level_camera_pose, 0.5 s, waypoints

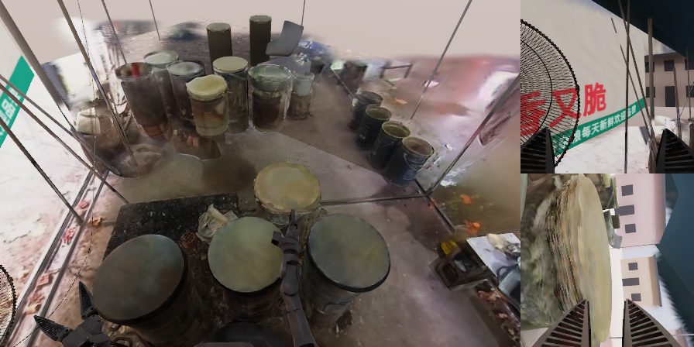R 187 1098 770, 13 13 98, 12 -99 11, 38. L -628 857 261, -77 -15 62, 63 2 78, 119. Camera 1160, 1 71 70, 100 -2 0
R547774442513513598512401511038 L343714315423485562563502578119

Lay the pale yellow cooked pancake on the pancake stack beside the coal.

R546769437514513598511401511048 L343714315423485562563502578118
